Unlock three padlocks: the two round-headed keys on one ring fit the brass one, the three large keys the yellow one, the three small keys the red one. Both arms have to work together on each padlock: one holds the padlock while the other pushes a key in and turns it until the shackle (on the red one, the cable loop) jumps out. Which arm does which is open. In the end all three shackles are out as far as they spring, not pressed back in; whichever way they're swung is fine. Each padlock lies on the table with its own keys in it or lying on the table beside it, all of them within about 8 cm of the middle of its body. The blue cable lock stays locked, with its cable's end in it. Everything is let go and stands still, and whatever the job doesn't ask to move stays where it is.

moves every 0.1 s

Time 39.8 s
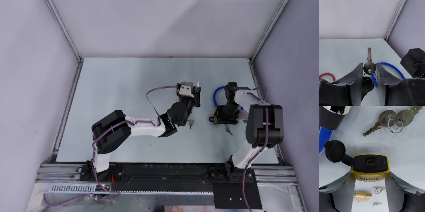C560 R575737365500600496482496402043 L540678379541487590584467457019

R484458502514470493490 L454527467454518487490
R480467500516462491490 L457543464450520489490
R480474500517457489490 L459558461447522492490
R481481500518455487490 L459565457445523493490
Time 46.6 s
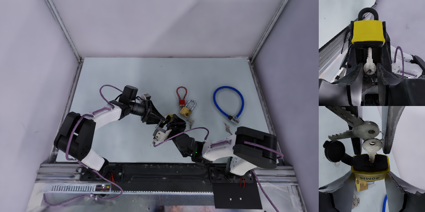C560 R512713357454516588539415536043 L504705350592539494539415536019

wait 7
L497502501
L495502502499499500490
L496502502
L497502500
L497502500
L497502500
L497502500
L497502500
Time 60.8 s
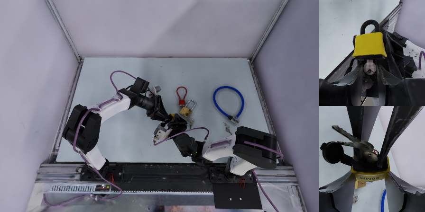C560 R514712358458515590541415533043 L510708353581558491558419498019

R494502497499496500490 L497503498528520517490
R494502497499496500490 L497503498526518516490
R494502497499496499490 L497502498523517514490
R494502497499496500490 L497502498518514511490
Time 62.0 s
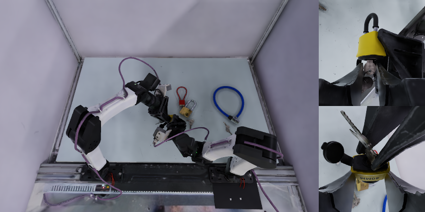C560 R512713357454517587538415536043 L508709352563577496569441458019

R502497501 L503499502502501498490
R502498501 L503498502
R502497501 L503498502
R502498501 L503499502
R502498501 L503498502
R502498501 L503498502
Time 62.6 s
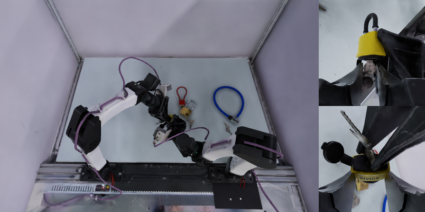C560 R512713357454517587538415536043 L508709352563577496569441457019

R501498501 L503499502501500498518
R501498501 L502499501500500498518
L501499501500500499517
R502500501 L497501496
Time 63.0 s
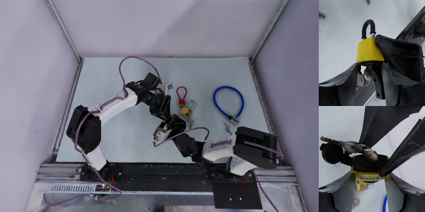C560 R512713357454516587539415536043 L509709353565576498567441455035

R502501501 L497501496497500501500
R502501501 L496501496
R502501501 L496502496
R502501501 L494500495498500502500
R502501501 L491498493498500502500
R502501501 L484493488
R502501501 L477488482498500502500
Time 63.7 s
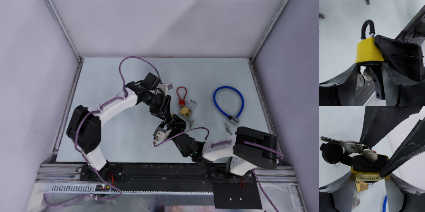C560 R511712357454515587539415536043 L509708353566575498567440455035

R506502500497503498490 L473485479498500502500
R511504499493505498490 L468485477497500502500
R521508499486510497490 L460490477495500503500
R528512498480513496490 L453497476493500505500
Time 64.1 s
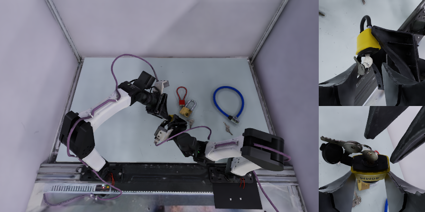C560 R512711356453519586542419541043 L505702352569573502565440453036

R534516497474517494490 L453503477492501506500
R542522497470519492490 L457505477492501506500
R551529495465521489490 L468505477493502505500
R558535492461523487490 L476506477492502505500
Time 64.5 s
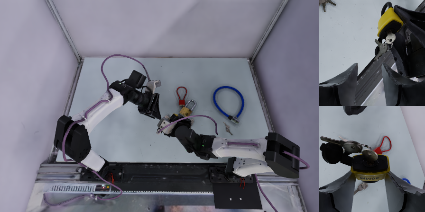C560 R518710355462539584549432554043 L497702352568573502566441454036

R564537488456524486490 L482505477493502505500
R568535483453525486490 L484504479493501505500
R571533479450525486490 L484504480493501504500
R572532474449525486490 L484504480493501504500
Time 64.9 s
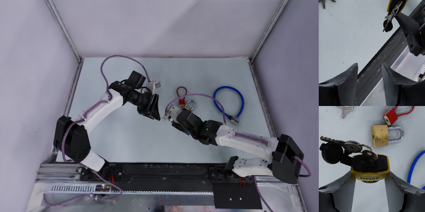C560 R533715355479570568560455566043 L496702351567574500565441453036

R571531470447524487490 L485504482493501504500
R569531466446523487490 L489503486494500504500
R566530464447521488490 L493503490495500503500
R560526462449519489490 L496503493496500502500
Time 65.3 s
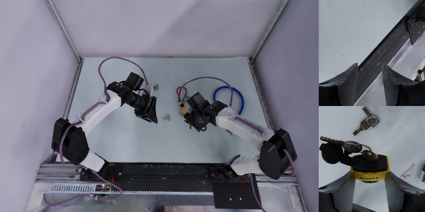C560 R547721354493592539573478565043 L493702348566575498567441455036

R549530462458514491490 L498502496
R539532463466509492490
R528534465476504493490
R523537466481501493490
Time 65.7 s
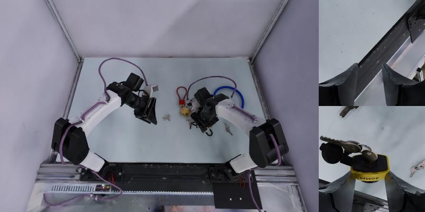C560 R557730350497599513581495558043 L492703346565576496567440456036

R522537467485500492490
R521533473488501492490
R519525478490501493490
R519520480490501493490
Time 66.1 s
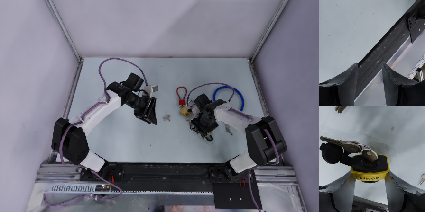C560 R558738346497599510581497559043 L493703346565576495567440456036

R519515480490501492490
R519512479489501492490
R519510478489501492490
R520509477488501491490
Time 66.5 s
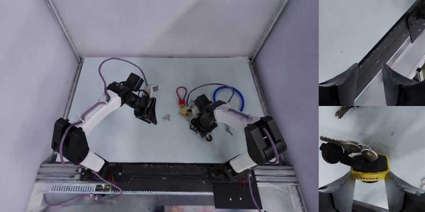C560 R558739347496599511580497559043 L493703346565576495567440456036

R520509476488501491490
R521509475488501491490
R520507476488501491490
R516503479490501493490
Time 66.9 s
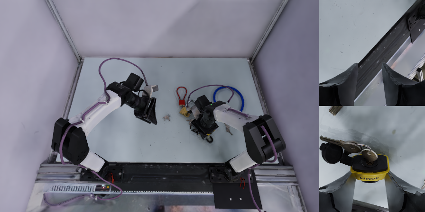C560 R559741346497600508581497559043 L493703346565576496567440456036

R514502482491501494490
R513502483492500494490
R510502485494500495490
R508501488495500496490
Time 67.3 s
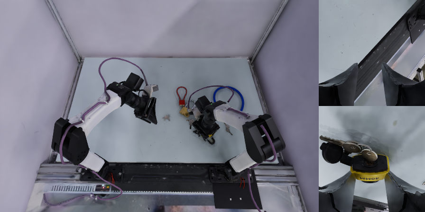C560 R561741343501600503581497559043 L493703347565576496567440456036

R505501492497500497490
R502501495
hold
hold
hold
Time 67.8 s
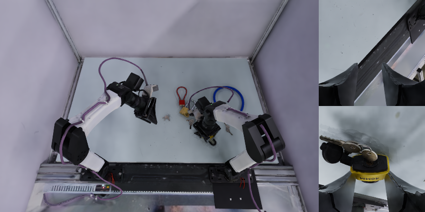C560 R562741342503600501581497559043 L493703347565576496567440456036

R500501500500500500521
R500501500500500500521
R500501500500500500520
R496498505
